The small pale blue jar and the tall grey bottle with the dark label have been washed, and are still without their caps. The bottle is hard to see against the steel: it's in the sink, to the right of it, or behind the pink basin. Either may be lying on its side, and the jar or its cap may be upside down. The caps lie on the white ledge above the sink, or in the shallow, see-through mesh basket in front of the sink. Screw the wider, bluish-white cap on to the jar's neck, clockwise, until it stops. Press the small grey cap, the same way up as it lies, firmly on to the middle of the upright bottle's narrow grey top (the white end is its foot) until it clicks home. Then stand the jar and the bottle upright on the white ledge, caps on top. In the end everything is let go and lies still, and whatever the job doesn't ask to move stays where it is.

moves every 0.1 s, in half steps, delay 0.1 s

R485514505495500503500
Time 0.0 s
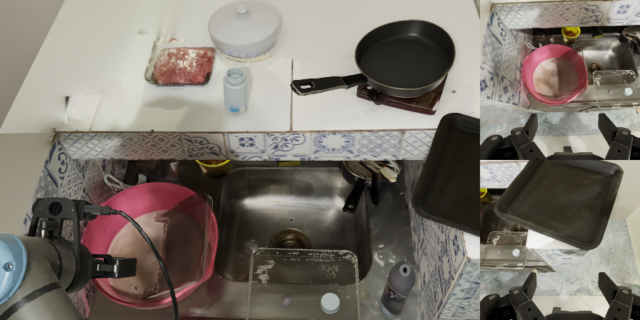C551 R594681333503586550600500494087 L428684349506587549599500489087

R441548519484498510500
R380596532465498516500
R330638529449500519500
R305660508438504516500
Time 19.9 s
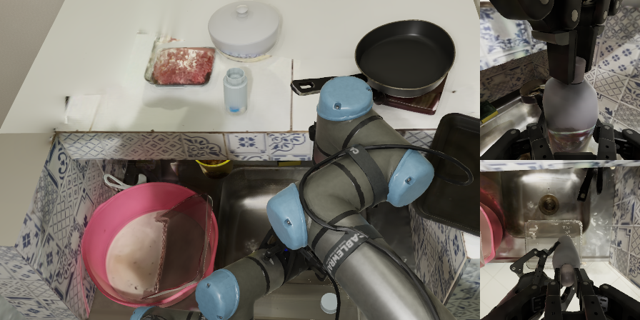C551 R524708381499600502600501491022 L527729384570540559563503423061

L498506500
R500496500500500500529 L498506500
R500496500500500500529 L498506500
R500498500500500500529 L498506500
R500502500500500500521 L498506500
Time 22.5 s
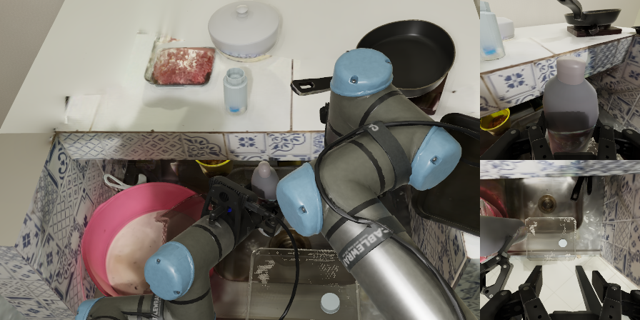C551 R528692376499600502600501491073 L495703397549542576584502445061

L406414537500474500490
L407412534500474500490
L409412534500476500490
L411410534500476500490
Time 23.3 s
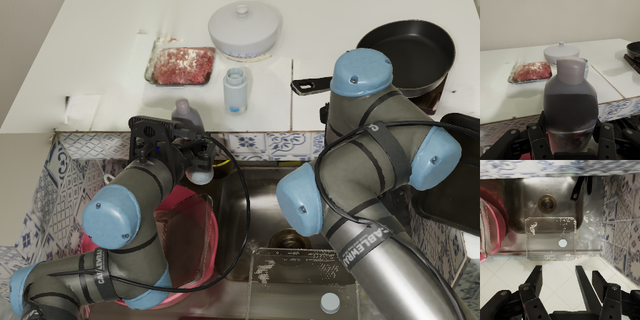C551 R528692376499600502600501491073 L461672410523543588597502474061

L433418570500482498490
L450432580500486498490
L462442578500490500490
L474456567500492500490
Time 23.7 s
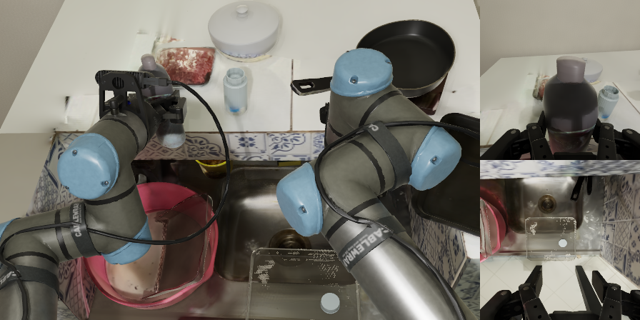C551 R528692376499600502600501491073 L449658423513543589599501485061

L481462553500494500490
L490484541
L495498536
L500508527
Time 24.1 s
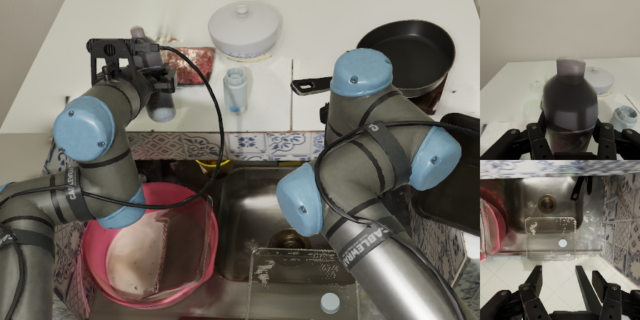C551 R528692376499600502600501491073 L445652432509543590599501489061

L499508525
L502510526
L501510524
L501512522
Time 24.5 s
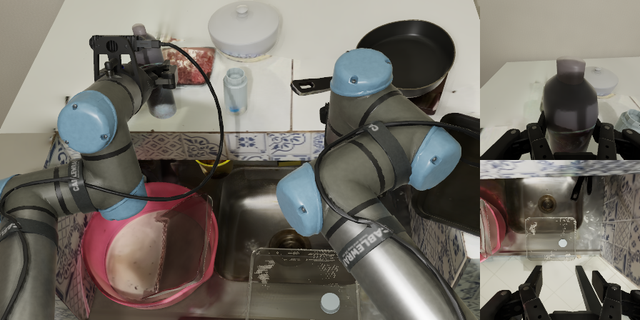C551 R528692376499600502600501491073 L445655437509543590599501489061

L500518520
L502518520
L504520518
L503522516
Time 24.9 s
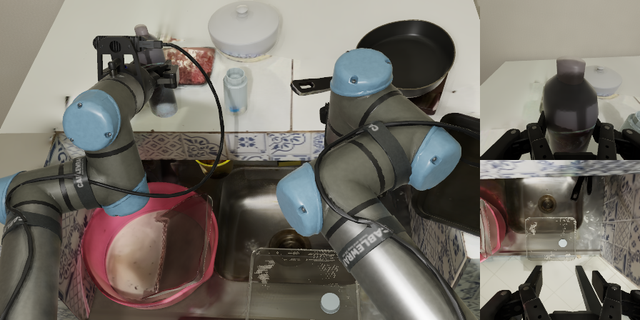C551 R528692376499600502600501491073 L445658441509543590599501489061

L503522514
L502526510
L504528507
L503526505
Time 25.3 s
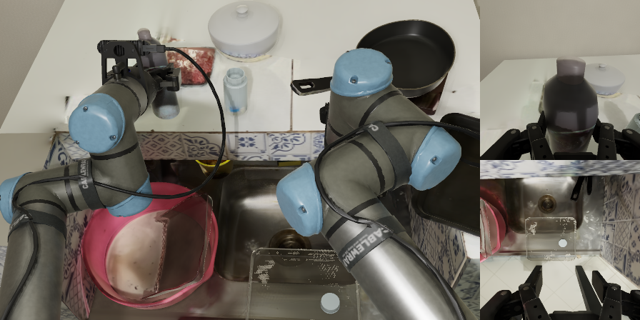C551 R528692376499600502600501491073 L445662443509543590599501489061

L503520505
L503516503
L502510502
L502504502
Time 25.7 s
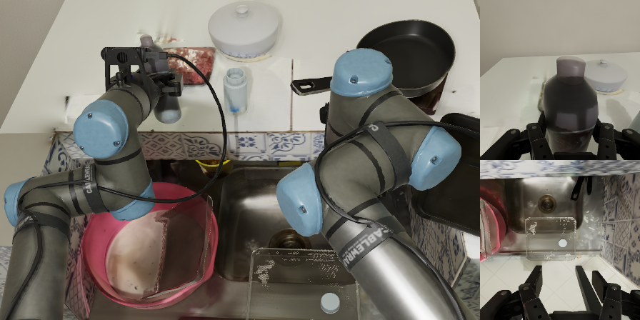C551 R528692376499600502600501491073 L445666444509543590599501489061

L502504502500500500526
L502504500500500500526
L502504500500500500526
L502502500498500500522
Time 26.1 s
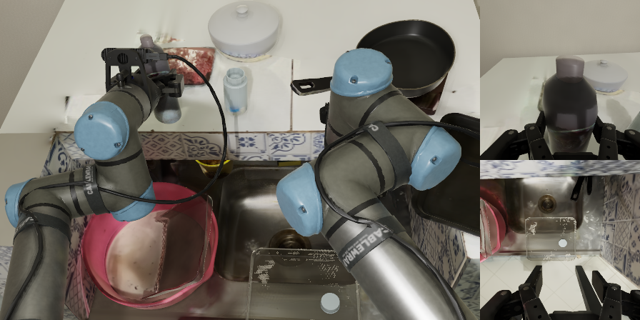C551 R528692376499600502600501491073 L445666444509543590599501489071

L501490485500500500510
L499478469
L501460438504502499500
L501448422506504501500
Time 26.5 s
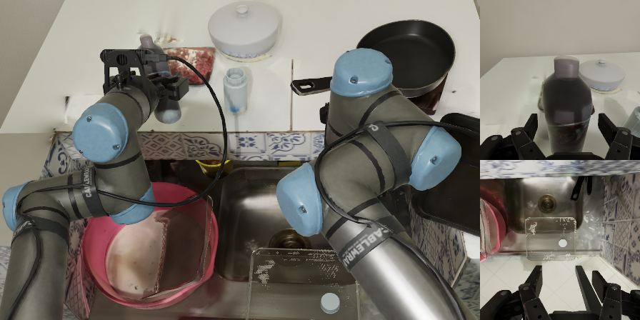C551 R528692376499600502600501491073 L445664440509543590599501489087

L516440415515510503500
L530440422524512505500
L532452440524512505500
L525464454519510504500
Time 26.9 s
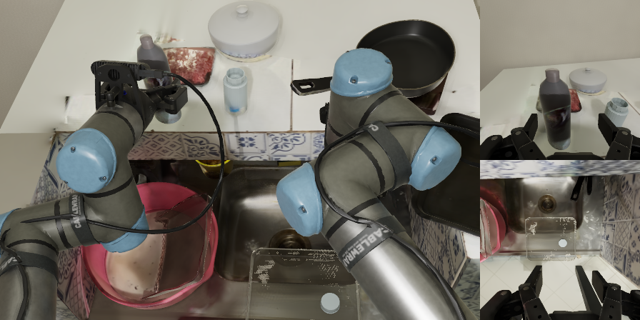C551 R528692376499600502600501491073 L449654426514534593599504483087

L511482477511506502500
L504492489
hold
hold
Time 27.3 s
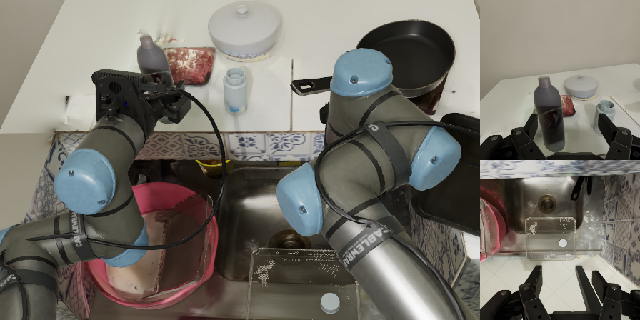C551 R528692376499600502600501491073 L451651422517528595598507480087

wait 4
R498512502
R492542510500502500500
R482588520498504500500
R477632527498508500500
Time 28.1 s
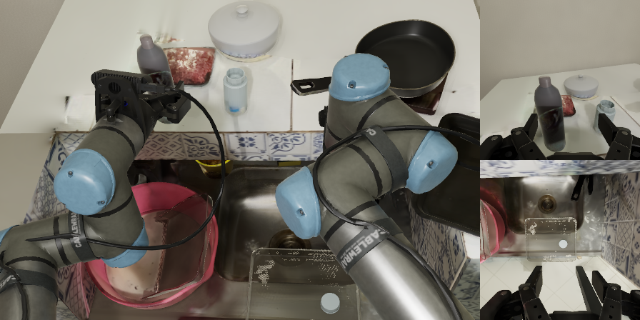C551 R527697377499600502600501491073 L451651422517528595598507480087

R476668524498508500500
R481690514498510500500
R487702499498510498500
R497704484498510498500
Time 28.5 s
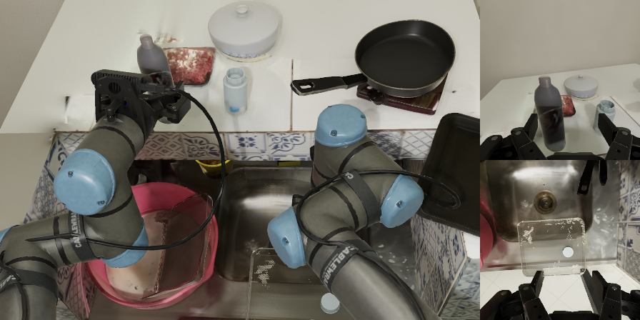C551 R523728381499600501599501485073 L451651422517528595598507480087

R506694470500510498500
R514672462500510500500
R518642459500508500500
R517606464498506500500
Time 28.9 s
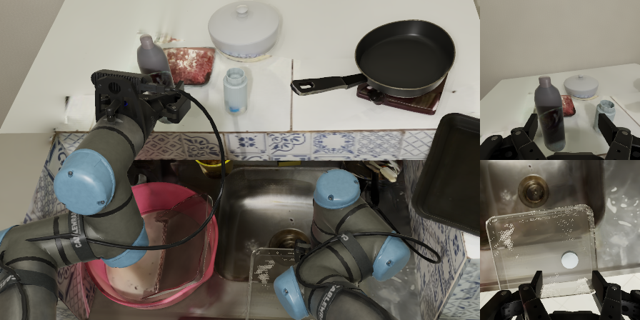C551 R525762376500600501598500479073 L451651422517528595598507480087

R511566473
R503528487
R499506496
hold
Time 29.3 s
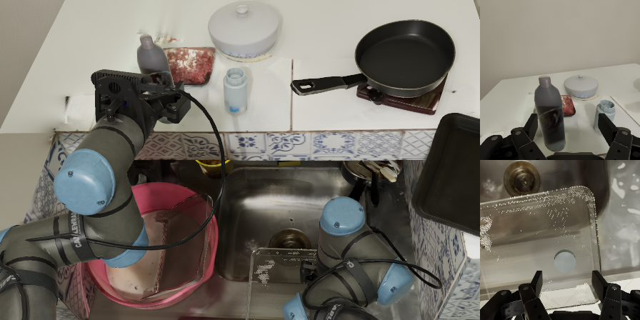C551 R527774371500600500597500477073 L451651422517528595598507480087

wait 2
L516516509
L555556529
L608606544
L643638545
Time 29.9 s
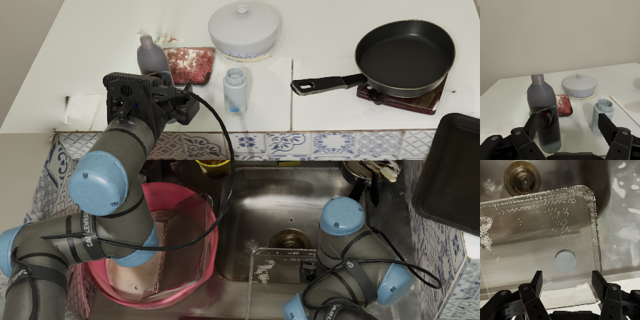C551 R527774371500600500597500477073 L457656424517527595598507481087

L646634530
L607596514
L552548503
L513514501
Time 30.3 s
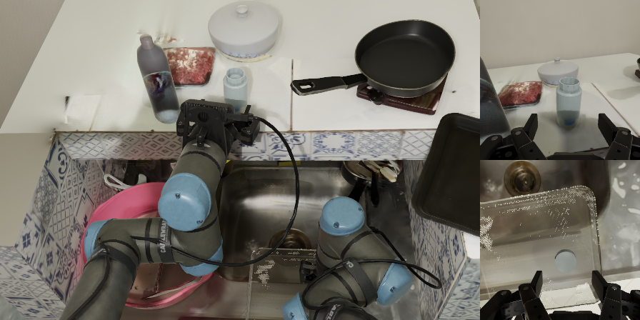C551 R527774371500600500597500477073 L479677429517527595598507480087

L502504502
hold
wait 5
R500512500 L501502512500502500490
R500524500 L503506524500502502490
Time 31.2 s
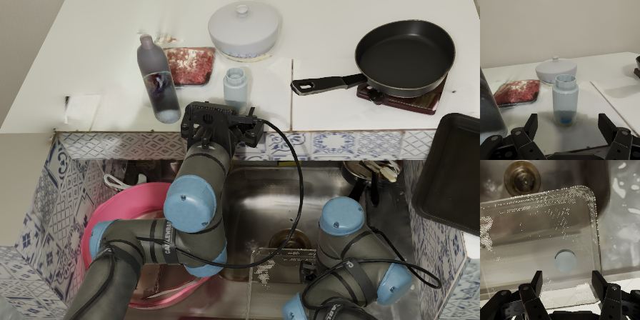C551 R527774371500600500597500477073 L480678430517528595598507480087

R502526500 L503506522500502502490
R502526498 L503506522
R502528498 L503506524
R502526498 L505506523
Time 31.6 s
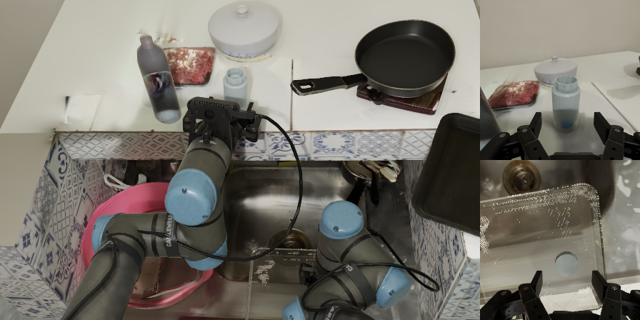C551 R527777372500600500597500477073 L480679433518528594598508480077

R502526498 L503506522
R502528498 L505504523
R502526498 L503504522
R502526498 L505506521
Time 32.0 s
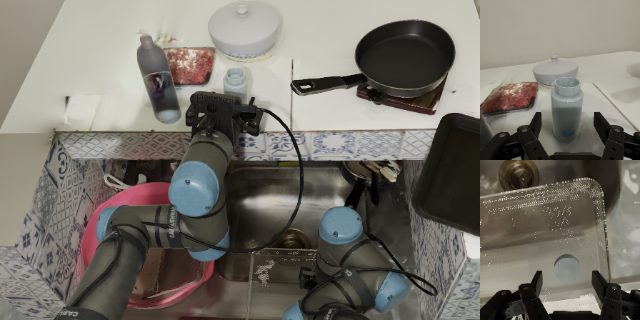C551 R527781372500600500597500477073 L481680438518528594598508479077

R502530498 L504508526
R502528498 L505506521
R502522498 L504504518
R502518498 L503504514
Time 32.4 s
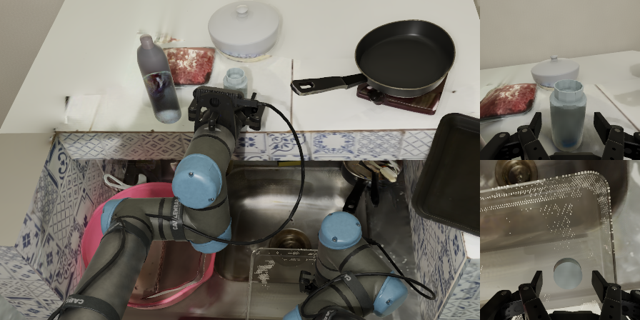C551 R527786372500600500597500477073 L482681442518528594598508480077

R502516498500500498460 L501504512500500500460
R502510498500500498460 L501502504500500500460
R504506499500500500460 L500500500500500500460
R504504499500500500460 L500500500500500500460
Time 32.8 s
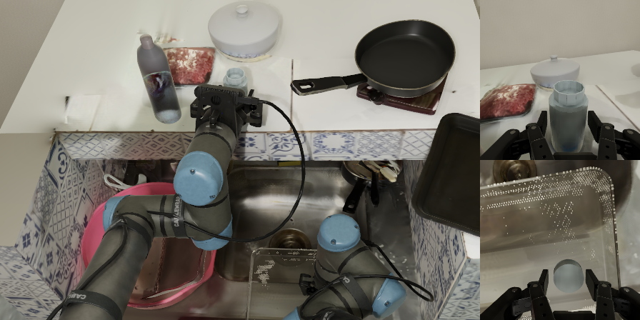C551 R526788372500600500597500477050 L482682444518528594598508480055

R503504497500500500460 L500500500500500500460
R502504498500500498460 L500500500500500500460
R498482502500500500460 L499486496503502503460
R494460510 L499472494507502505490
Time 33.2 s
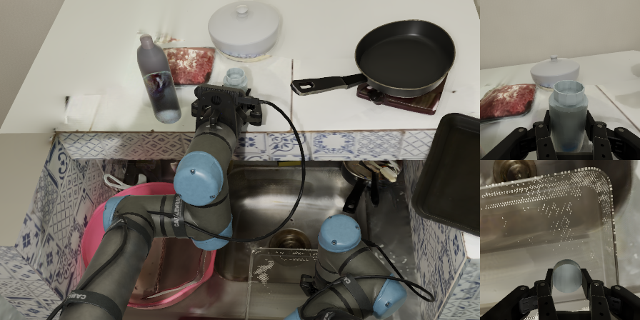C551 R527788372500600500597500477043 L482682444518528594598508479048

R492454512 L496466491521508512490
R494466510 L492470490532514516490
R495476507 L491480486537518521490
R495476507 L491484488535518519490
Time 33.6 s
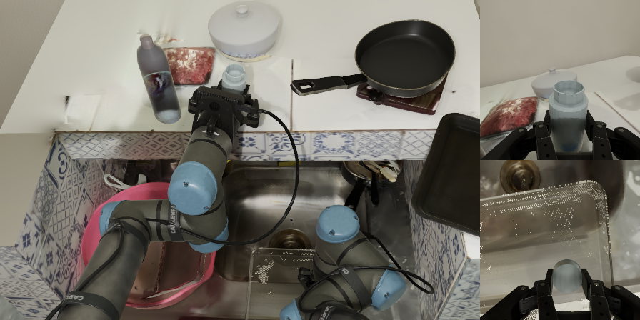C551 R525781373500600500597500477043 L482676442522515596595519475048

R495478507 L491486488535516519490
R495478505 L491486488537516519490
R495478505 L493488487537516521490
R495478505 L491488488537516521490
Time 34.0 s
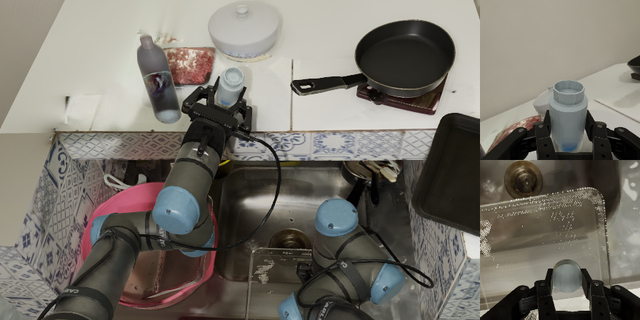C551 R525778374500600500597500477043 L481673440532496595589536472048

R497482505 L492490490528514516490
R497486505 L494490493523510511490
R498492502 L497494497511506506490
R498496502 L498498498505502503490
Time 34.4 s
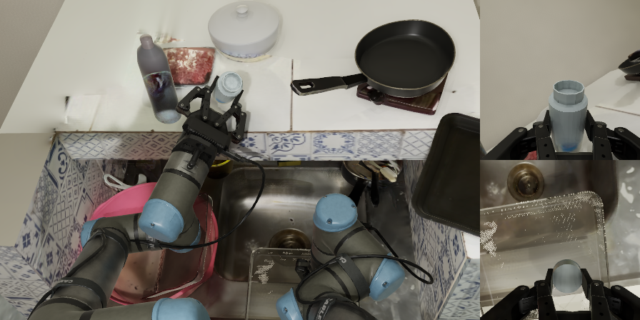C551 R524775375500600500597500477043 L480671438540483590582549472048

hold
hold
hold
hold
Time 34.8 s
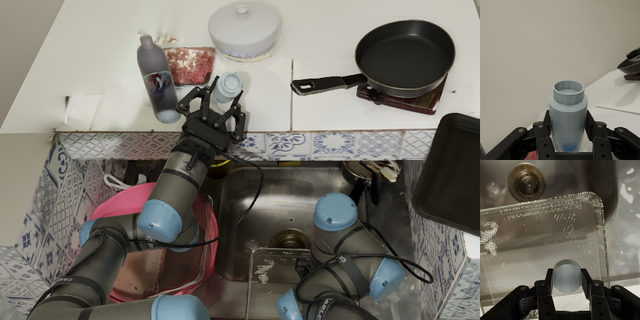C551 R524775375500600500597500477043 L480671438541483590582550472048

R497484507500502502490
R492468512503504503490
R486436521508506507490
R480414529510508510490
R475394536513510514490
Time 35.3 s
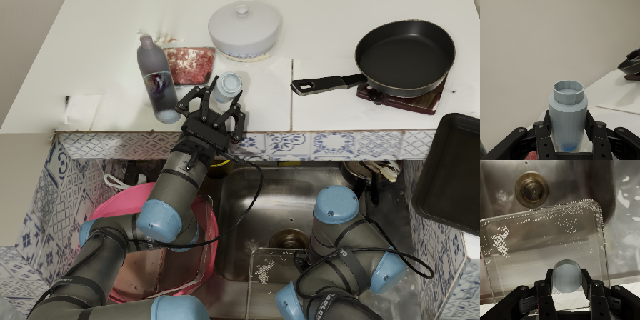C551 R522767378497600503597504474043 L479671438541483590582550472048

R476392538513512514490
R477388538515512513490
R477388538515510513490
R477386538516510515490
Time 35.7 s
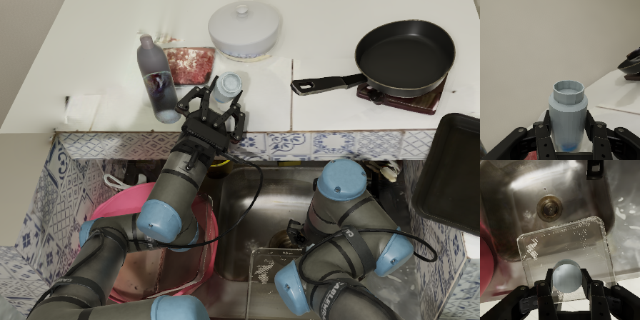C551 R518749384490599511594513469043 L479671438541483590582550472048

R476388538513510514490
R476386538513512514490
R475388536513512514490
R475386536516512515490
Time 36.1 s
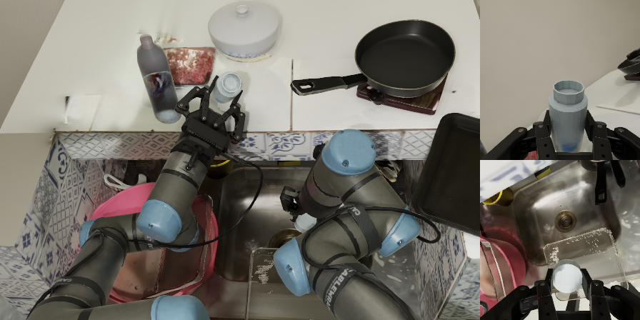C551 R513725392481596523590526464043 L479671438541483590582550472048

R475388534516510515490
R473386535516510515490
R471386535516510515490
R464388534513510514490
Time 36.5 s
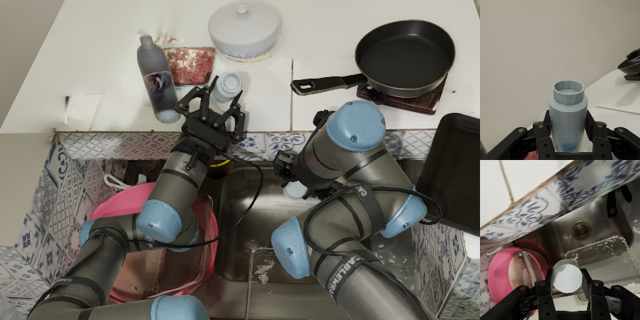C551 R508704398474591534584538461043 L479671438541483590582550472048

R461390535513510512490
R459394538513510512490
R459396540513510514490
R457402546513508512490
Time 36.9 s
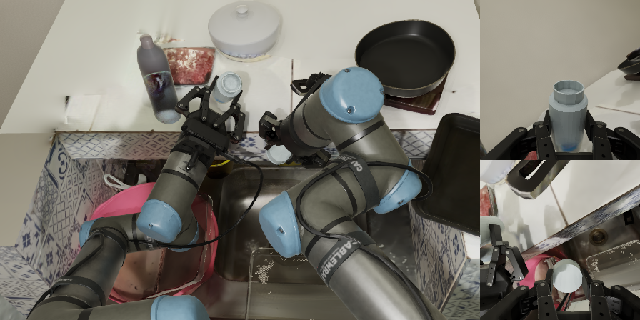C551 R501683405469585543577549460043 L479671438541483590582550472048

R452406553512508510490
R448416562513506503490
R447420567512504497490
R454438559509502494490
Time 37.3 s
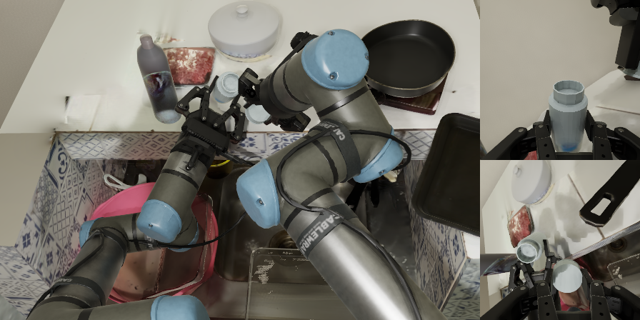C551 R492665415467579552573556461043 L479671438541483590582550472048

R461452547505502493490
R474472530503502495490
R482480522
R492494512
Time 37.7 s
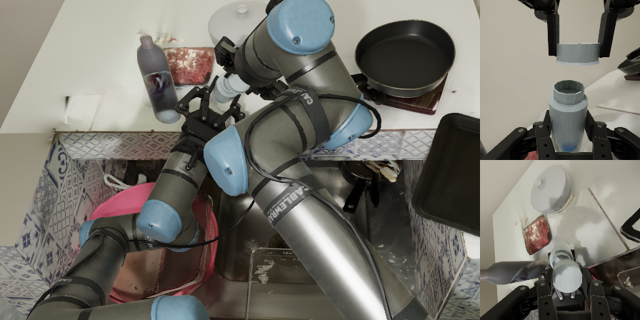C551 R485656423470578555574555462043 L479671438541483590582550472048

R497500507
R500506502
R500506502
R500506500
R500504500
hold
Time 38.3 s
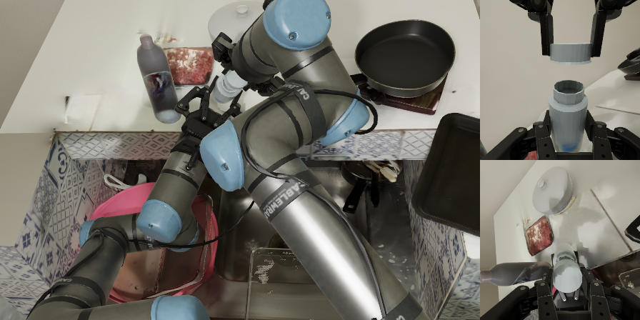C551 R484655424470578555574555463043 L479671438541483590582550472048

hold
hold
L508486490
L516474480496498499490
L517468476
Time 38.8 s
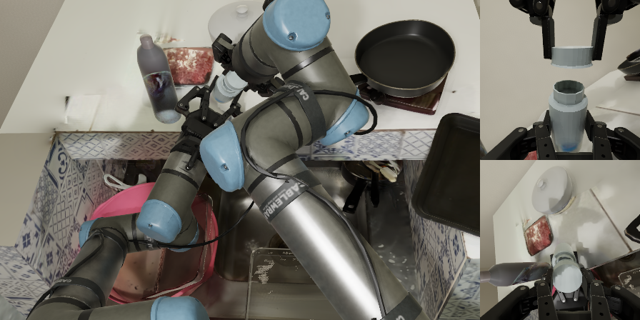C551 R484655424470578555574555462043 L480670437541483590582550472048

L514474481
L509480486
L511482485
L510484488
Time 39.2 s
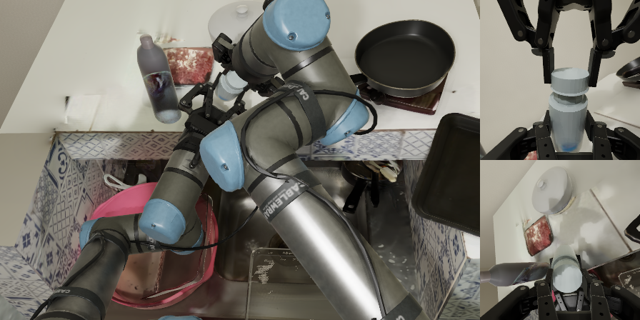C551 R485655424470578555574555462043 L482665433540484590582549472048

L508484490
L505490493
L505490495
R500504502 L505492495
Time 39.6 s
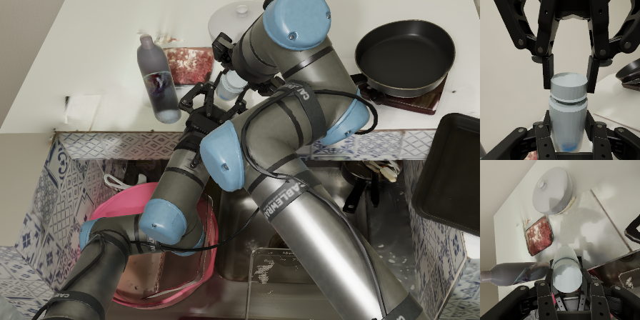C551 R485655424470578556574555463043 L483664432540485591583549472048

R500504502 L505492497
R500504502 L505492497
R500504502 L505492497
R500504502 L505492497
R500504502 L505492497
R500506502 L505492497
R500506502 L505494497
R500506502 L505494497
R500506502 L505492497
R500506502 L505492495
R500506502 L505492497
R500506502 L505492497
R500506502 L505492497
R500506502 L505494495
R500506502491526516490 L505494497
R500506502481550533490 L505494497
R498506502473568547490 L505492497
R498506500473564547490 L505492497
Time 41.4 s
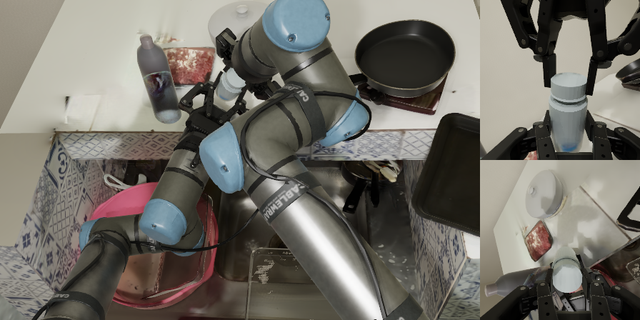C551 R485655424471578556557561445043 L483664432540485591583549472048

R498506500475564546490 L505492497
R500506500475564544490 L505494497
R500506502475566544490 L505494497
R500506502475566544490 L505492497
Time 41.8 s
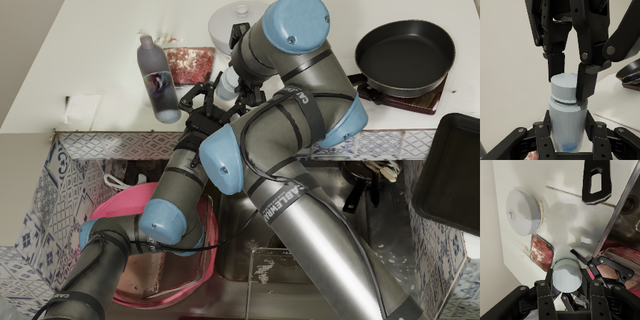C551 R484655424471578556510560421043 L483664432540485591583549472048

R498506502475566544490 L505494497
R500506502472564543490 L505494497
R500506502472564543490 L505494497
R500506502473566545490 L503496497
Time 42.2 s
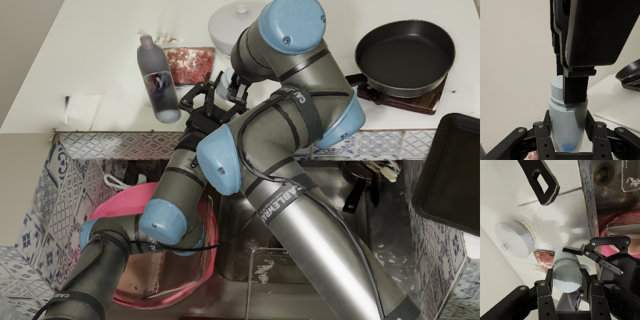C551 R484655424472579555460542419043 L483663432540485590582549472048

R500504502476566548490
R498502502476566550490
R498502500476566550490
R498502500476566550490
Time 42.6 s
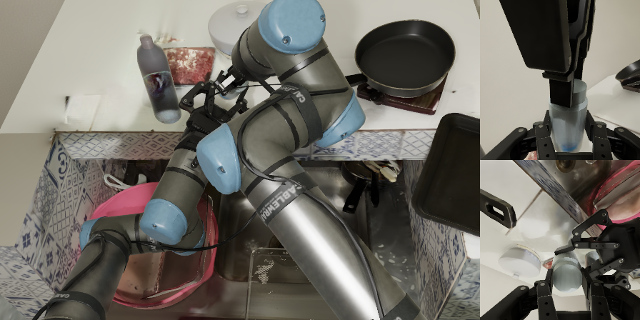C551 R484655424470578554420511441043 L483663432540484590582549472048

R500502500478566548490
R498502500478566548490
R498504500475566546490
R498504500473566547490
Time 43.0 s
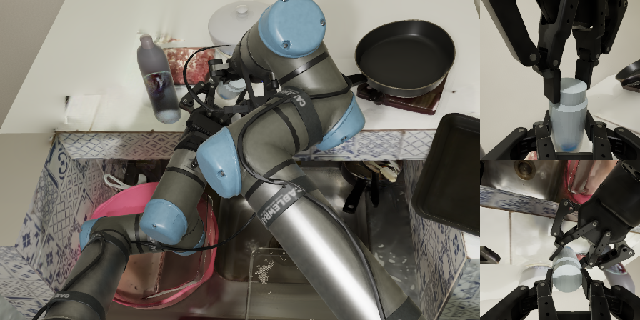C551 R484655424470577556405477480043 L483663432540484590582549472048

R498504500473566547490
R498504502477564544490
R500500500500500500490
R500500500500500500490
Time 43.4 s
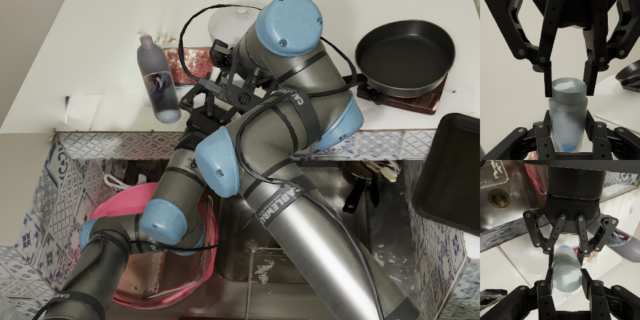C551 R485655424470577556415452521043 L483663432540484590582549472048

R500498498
R500500500495518513490
hold
hold
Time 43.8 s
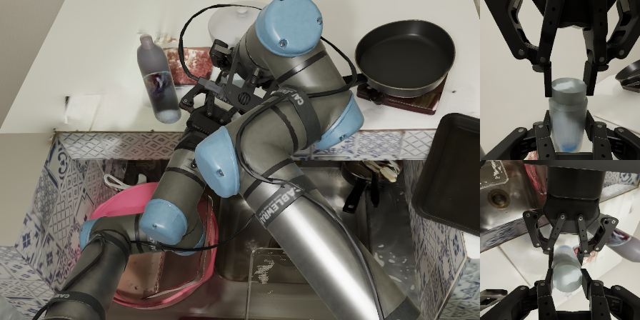C551 R485655424470577556415452520043 L483663432540484590582549472048

hold
R500500500494512510490
R500500500490526519490
R500500500485534526490
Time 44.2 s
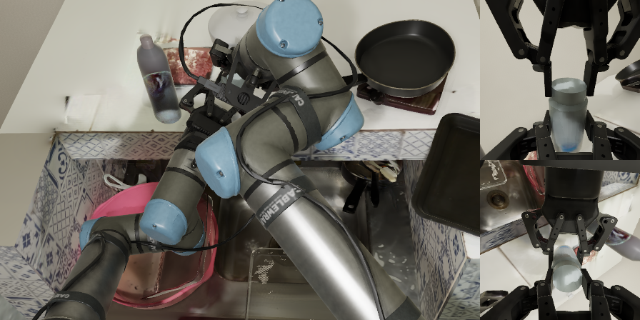C551 R485655424470577556417450524043 L483663432540484590582549472048

R500500500500500500490
R500500500500500500490
R502498500
R502498500497510507490
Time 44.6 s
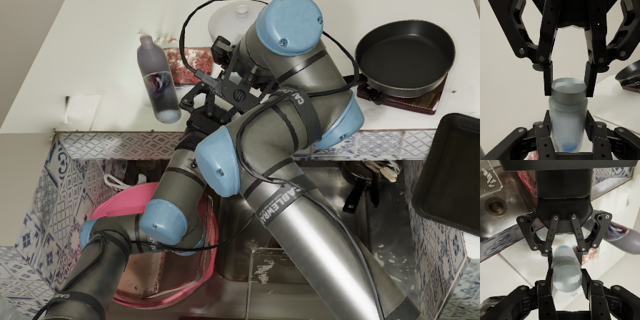C551 R485655424470577556421447531042 L483663432540484590582549472048

hold
hold
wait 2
R500498500500500500526
R500498500500500500526
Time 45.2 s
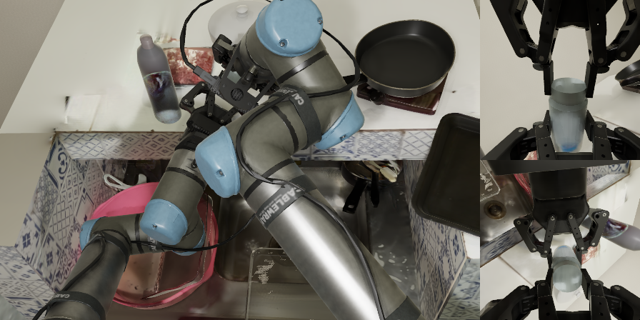C551 R485655424470577556423446533042 L483663432540484590582549472048

R502498500500500500526
R500500500500500500521
R503494495500500500507 L495510507
R504488491 L491520514
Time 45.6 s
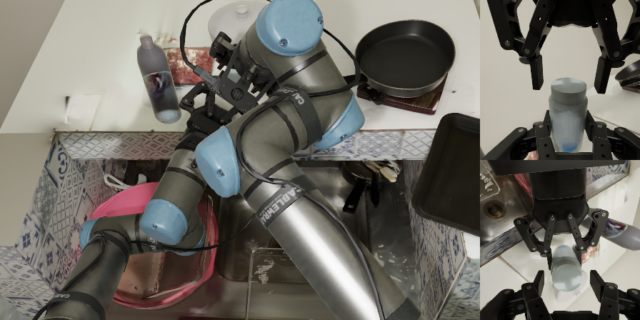C551 R485655424470577556423446533068 L483663432540484590582549472048

R506484489 L489524517
R510482488 L493522516493496495490
R517478486 L495520515484494491490
R520478488 L497520513481492490490
